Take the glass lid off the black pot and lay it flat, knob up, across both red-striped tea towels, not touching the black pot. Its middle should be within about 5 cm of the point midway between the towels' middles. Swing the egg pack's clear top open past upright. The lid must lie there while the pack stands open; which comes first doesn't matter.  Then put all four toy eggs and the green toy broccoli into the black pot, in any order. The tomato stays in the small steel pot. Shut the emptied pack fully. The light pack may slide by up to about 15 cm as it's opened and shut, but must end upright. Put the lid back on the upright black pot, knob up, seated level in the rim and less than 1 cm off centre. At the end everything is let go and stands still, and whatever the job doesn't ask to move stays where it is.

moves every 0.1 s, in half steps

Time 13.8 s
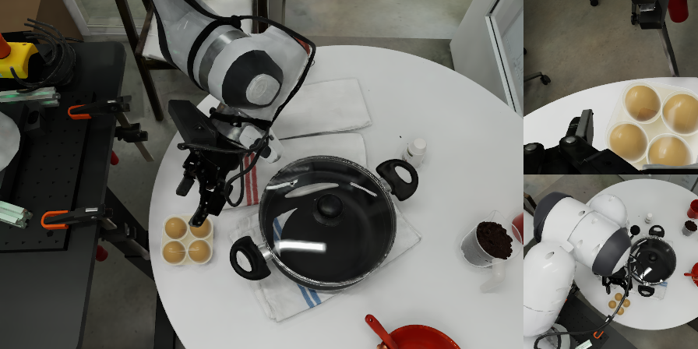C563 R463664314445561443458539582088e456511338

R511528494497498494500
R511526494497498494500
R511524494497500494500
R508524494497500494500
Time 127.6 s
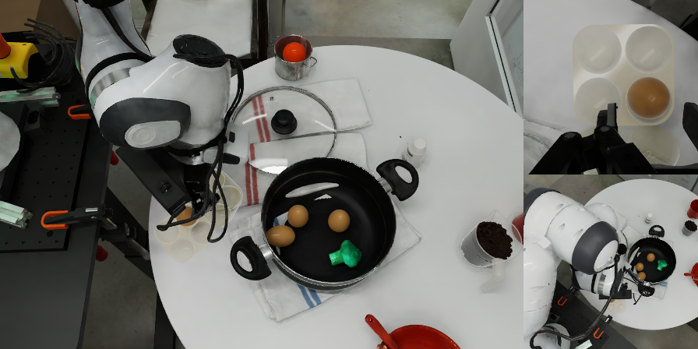C563 R462672321477595479432500573054e451503341

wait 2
R493516502
R489532501
R486542501
R486546501
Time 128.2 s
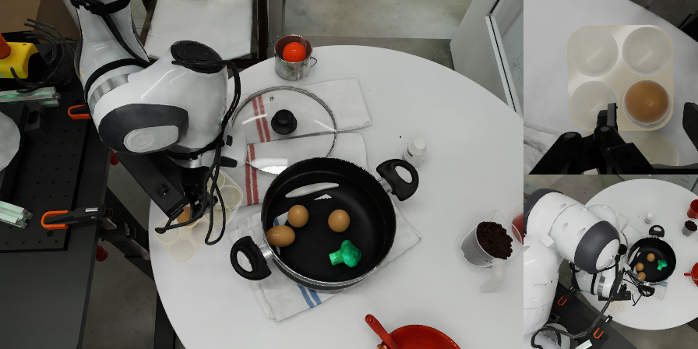C563 R461675321477595479432500574054e453506342

R490540502499498501500
R494534500
R499528499
R500524497
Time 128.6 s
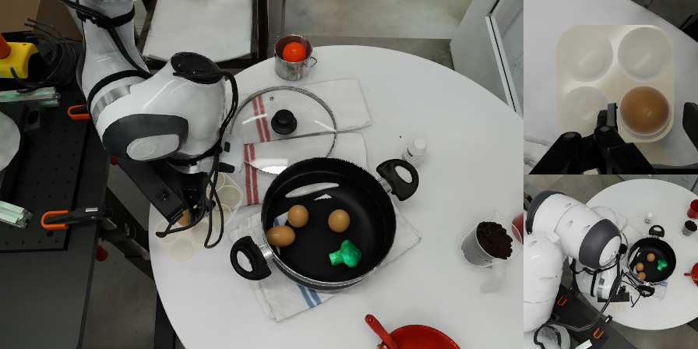C563 R459680321476595479432499573054e456511343

R500524494
R500522494
R498518496
R500512497
